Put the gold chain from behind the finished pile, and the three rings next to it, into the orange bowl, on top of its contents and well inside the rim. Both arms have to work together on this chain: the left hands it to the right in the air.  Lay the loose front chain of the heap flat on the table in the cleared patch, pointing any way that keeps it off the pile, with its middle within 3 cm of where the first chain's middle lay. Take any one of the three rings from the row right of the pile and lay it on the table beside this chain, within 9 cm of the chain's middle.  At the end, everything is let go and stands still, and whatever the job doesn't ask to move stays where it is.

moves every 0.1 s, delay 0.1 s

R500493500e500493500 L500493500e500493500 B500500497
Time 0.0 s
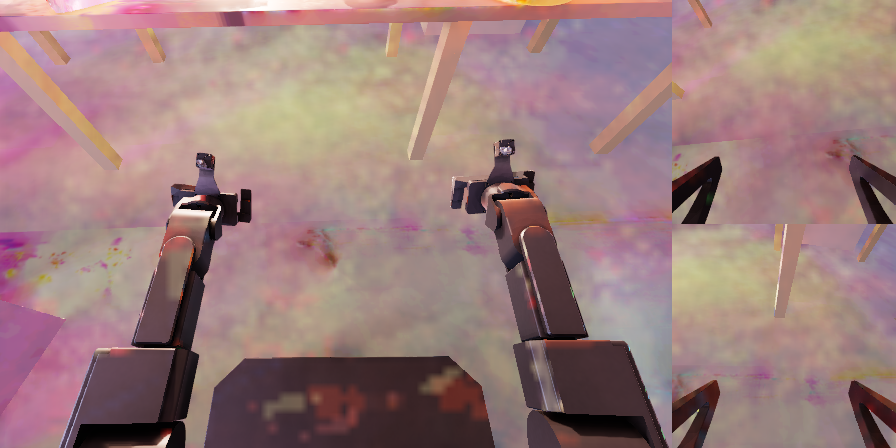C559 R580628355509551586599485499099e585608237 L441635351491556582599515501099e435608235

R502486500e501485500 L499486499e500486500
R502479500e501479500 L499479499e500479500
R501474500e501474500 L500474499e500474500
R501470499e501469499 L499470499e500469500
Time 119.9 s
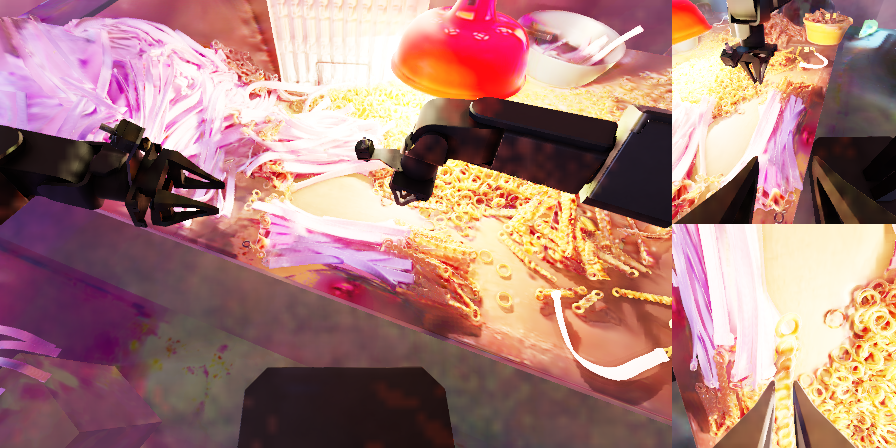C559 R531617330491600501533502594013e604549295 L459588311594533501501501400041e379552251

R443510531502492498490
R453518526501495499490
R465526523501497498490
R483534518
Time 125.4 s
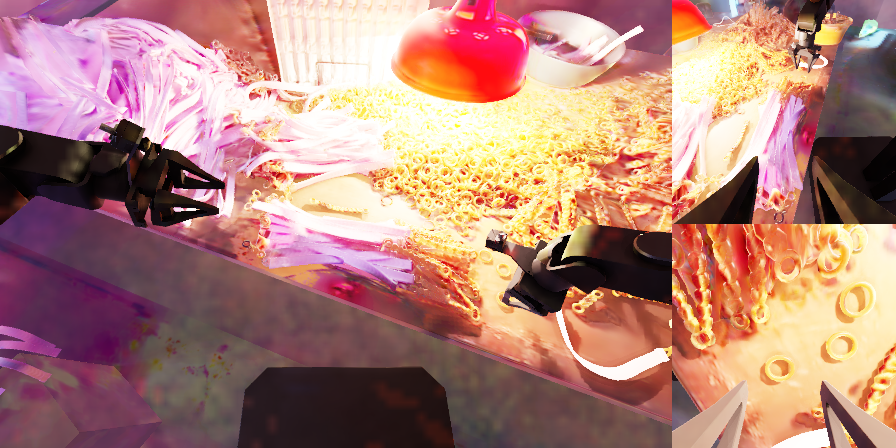C559 R582635293493600505560500580055e639540258 L459588311594533501501501400041e379552251

R501503498
R501503498
R501502499
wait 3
R499507498
R499512496
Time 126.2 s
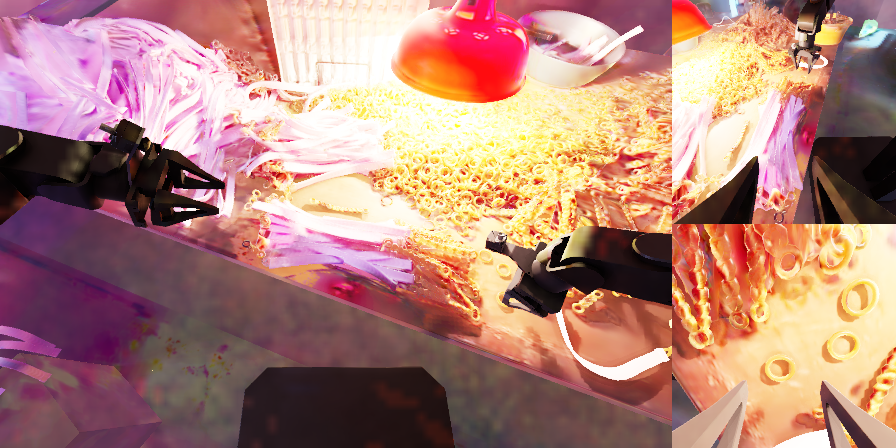C559 R582635293493600505560500580055e639540258 L459588311594533501501501400041e379552251

R499511495
R501508498
R501507502
R501508500
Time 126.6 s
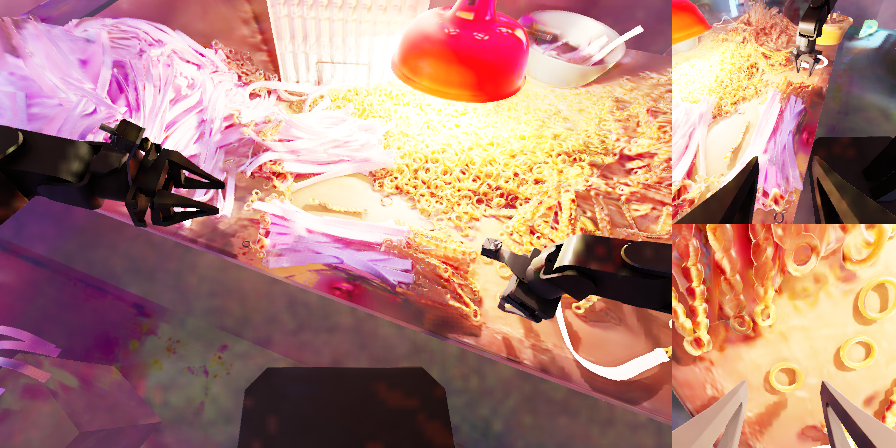C559 R582639291492600505560501580055e638542259 L459588311594533501501501400041e379552251

R501505499
R502505500
R501506501
R500508500
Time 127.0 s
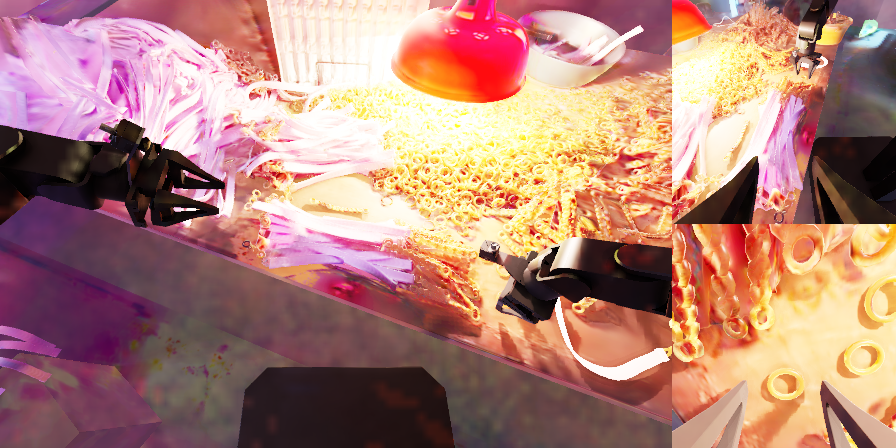C559 R582642291493600505560501580055e638544259 L459588311594533501501501400041e379552251

R500506500
R501503501
R502501501
R502501501
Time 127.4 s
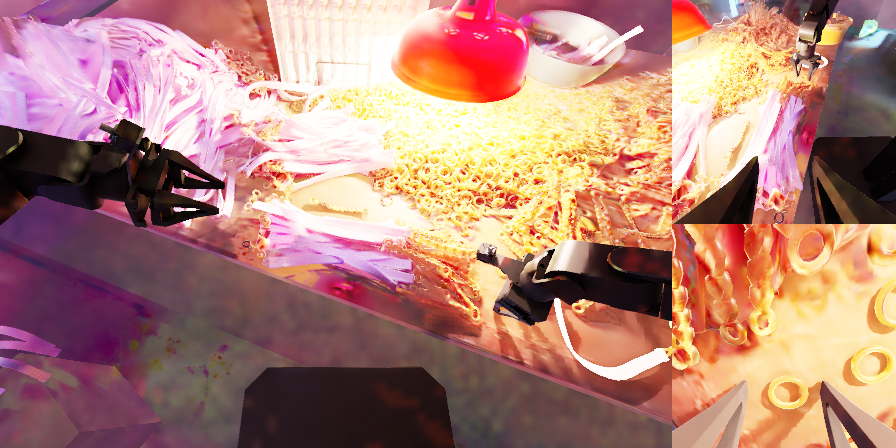C559 R582643291492600504560501580055e637545260 L459588311594533501501501400041e379552251

R502501501
R502501501
R502501501
R502501501
R502501501
R502501501
R502501501
R502501501
R502501501
R502501501
R502501501500500500460
R502501501500500500460
R500501498499500500468
R500501498499500500482
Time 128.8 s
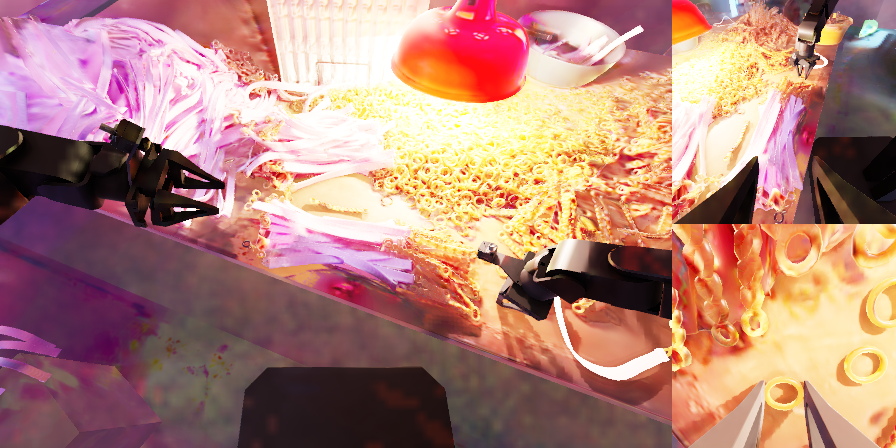C559 R582643292493600506560500580029e637545260 L459588311594533501501501400041e379552251

R500501498500500500482
R500501498500500500482
R502491504
R505481512
R502460515
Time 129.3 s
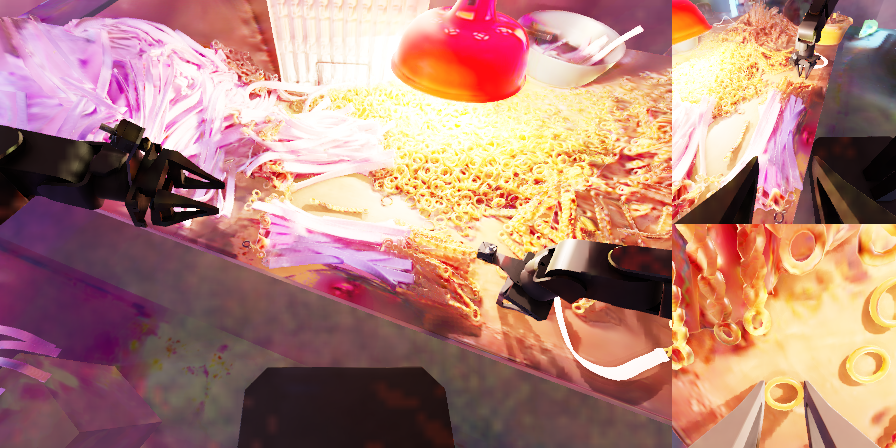C559 R582643291492600503559502580029e637544260 L459588311594533501501501400041e379552251

R500443519504501500490
R480442527505500501490
R462451535504499502490
R441463545504498504490
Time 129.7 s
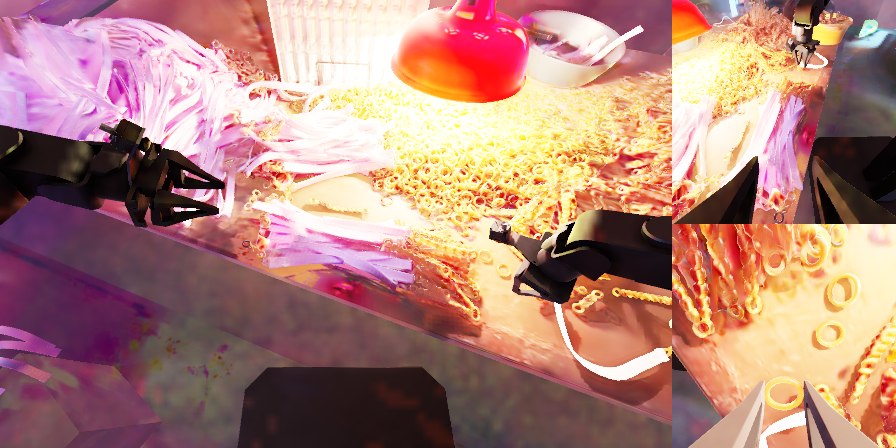C559 R582629295497600500561502579029e638539261 L459588311594533501501501400041e379552251

R434469550505498504490
R434475552505498503490e464523544
R440478553504500502490e460518544
R443484555504502502490
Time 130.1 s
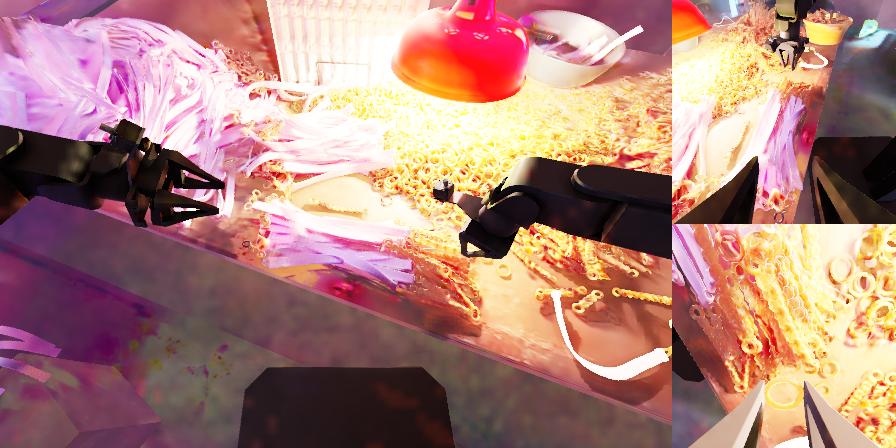C559 R557621310495600501559502581029e626546276 L459588311594533501501501400041e379552251

R445487557504501501490
R447494557503501501490
R448499556502502501490
R450504556502503500490
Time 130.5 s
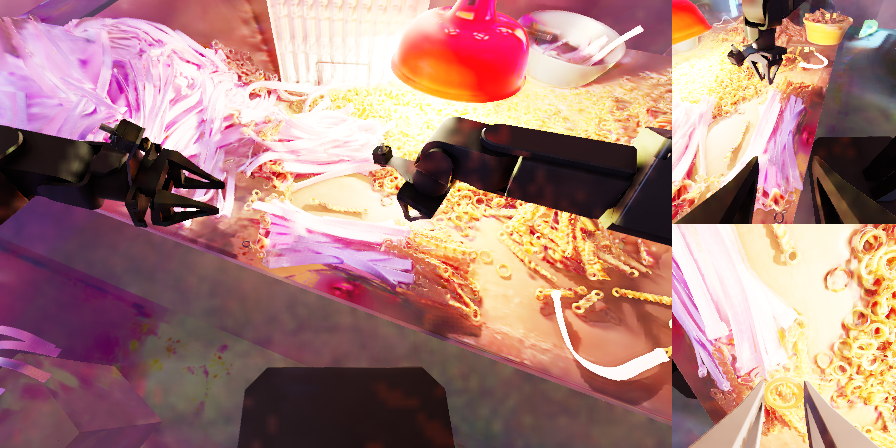C559 R537620325494600503558502582029e609551291 L459588311594533501501501400041e379552251

R451508556502503500490e437494534
R457514551502503501490e438494528
R467519547502502498490
R481529535501503498490
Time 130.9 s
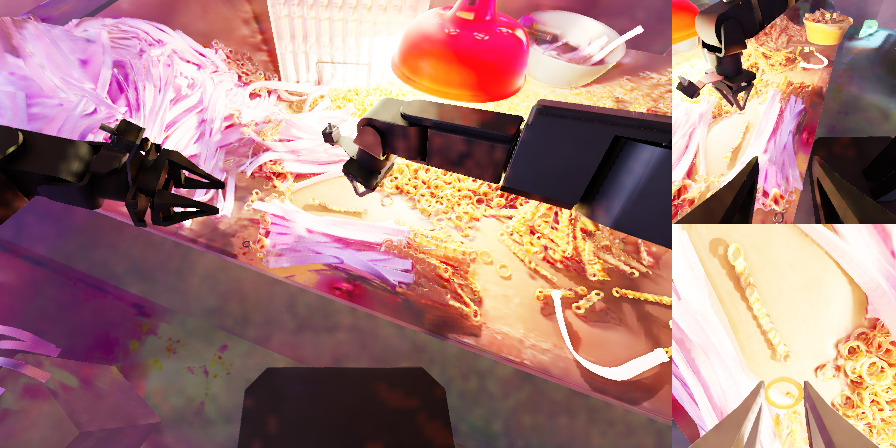C559 R513626344492600504557502582029e581552304 L459588311594533501501501400041e379552251

R489534527501504499490
R499530518501504499490
R504529511500503498490
R504521505
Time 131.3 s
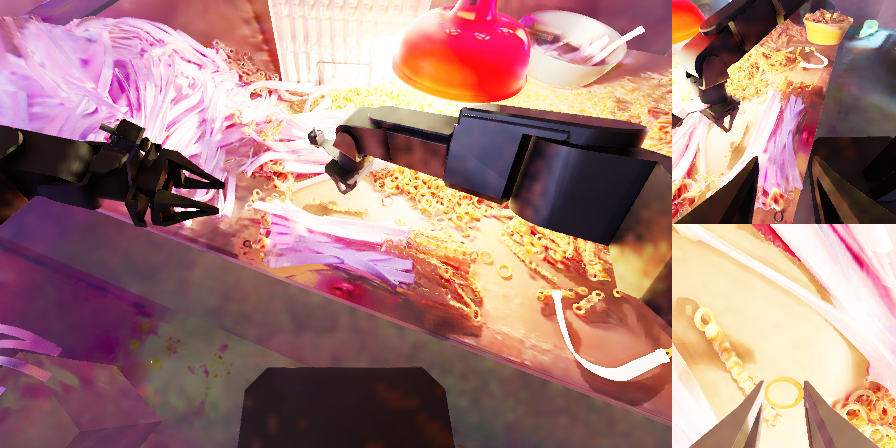C559 R507638353492600505559501581029e565555306 L459588311594533501501501400041e379552252

R503515505
R502505504
R502500503
R502500503
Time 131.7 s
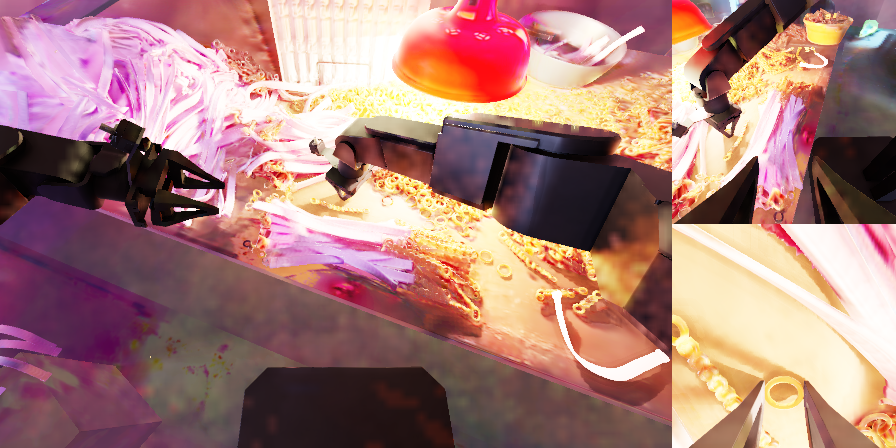C559 R507643353493600504559501581029e561557306 L459588312594533501501501400041e379552252

R502500502
R502500503
R502500502
R502500502
R503500503
R503500502
R503500503
R502500502
R502500502
R502500502
R502500502501501500514
R502500503501501500514
R503500502501501500512
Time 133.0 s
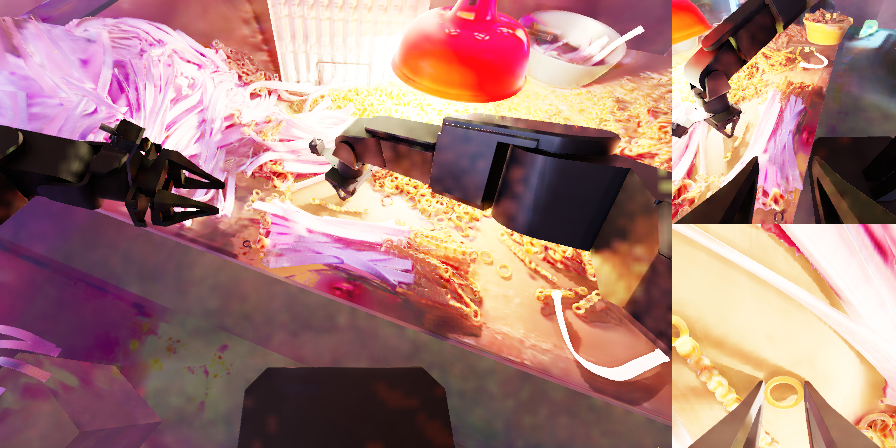C559 R506643353493600504559501581034e561557306 L459588312594533501501501400041e379552251

R504500502
R502500501
R502500501
hold
R504490508
R507480515
R509459511
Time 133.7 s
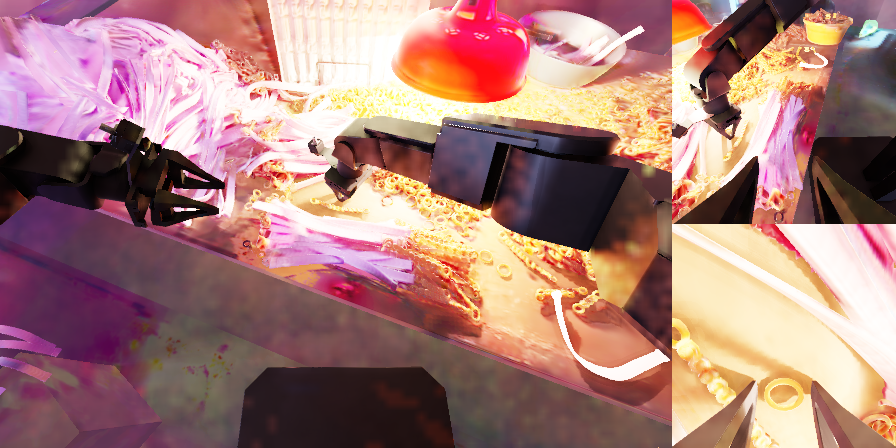C559 R506643353493600504559501581041e562556306 L459588311594533501501501400041e379552251

R509441507
R505436494502498503500
R499445481502496504500
R496460477501496504500
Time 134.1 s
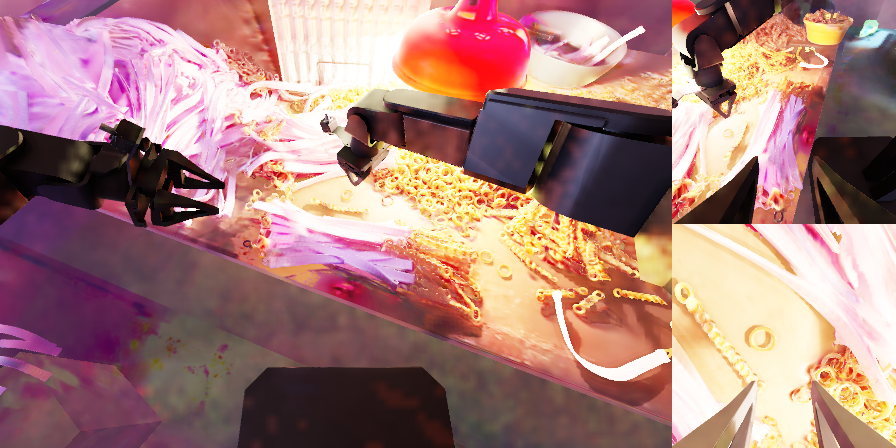C559 R514630355497600504563499578041e572551307 L459588312594533501501501400041e379552251

R498468482501496504500
R496479491501497503500
R495485498501498502500
R495489502
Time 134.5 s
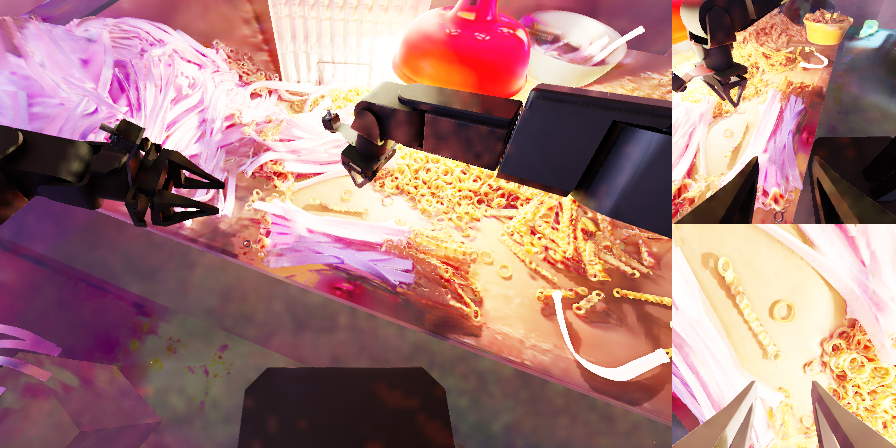C559 R515621347495600504560500580041e582549305 L459588311594533501501501400041e379552251

R495489503
R495489503
R496489503
R496491503
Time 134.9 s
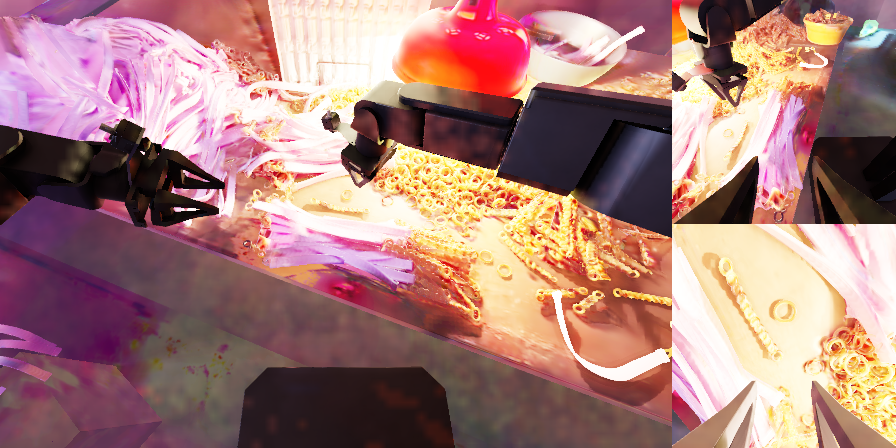C559 R515620347495600504560500580041e582549306 L459588311594533501501501400041e379552251

R497494501
R499498500
hold
hold
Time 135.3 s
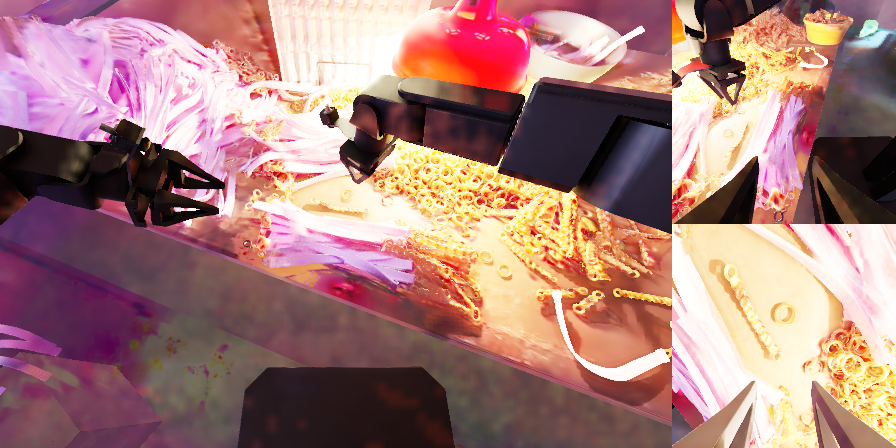C559 R514618347494600505560500580041e582548306 L459588311594533501501501400041e379552251

hold
hold
hold
hold
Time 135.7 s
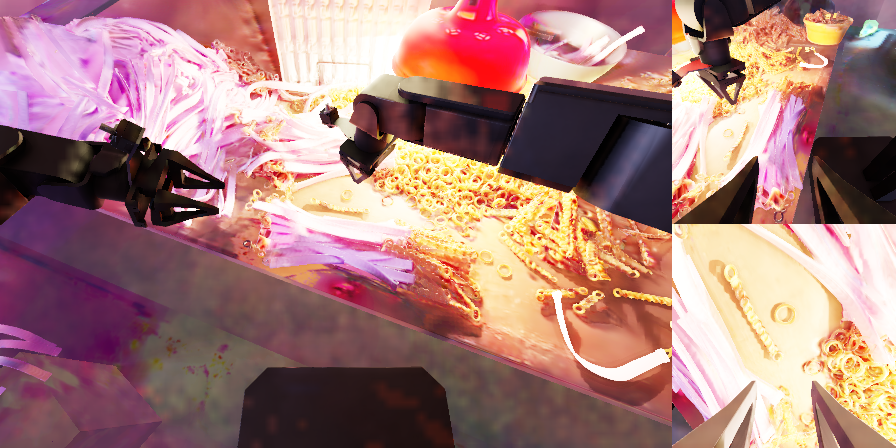C559 R514618347494600505560500580041e582548306 L459588311594533501501501400041e379552251

hold
hold
hold
hold
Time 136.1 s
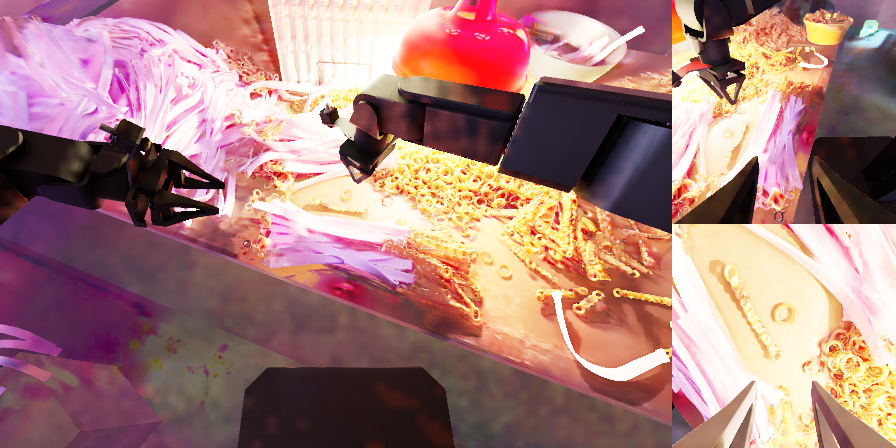C559 R514618347494600505560500580041e582548306 L459588311594533501501501400041e379552251

hold
hold
hold
hold
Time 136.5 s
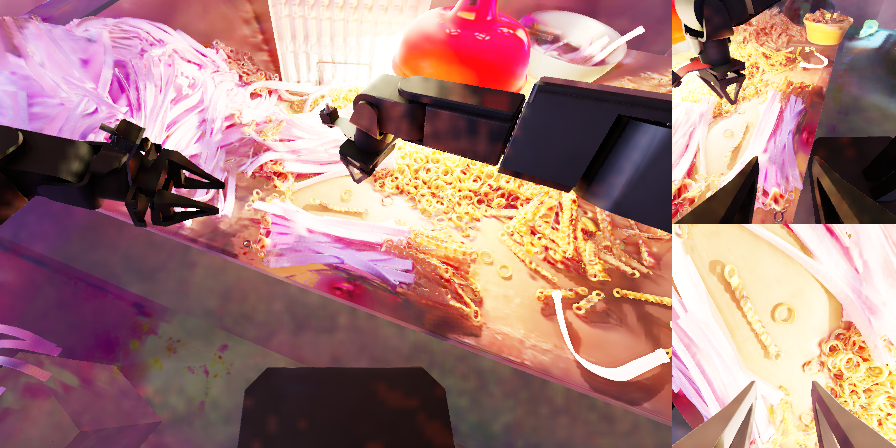C559 R514618347494600505560500580041e582548306 L459588311594533501501501400041e379552251

done
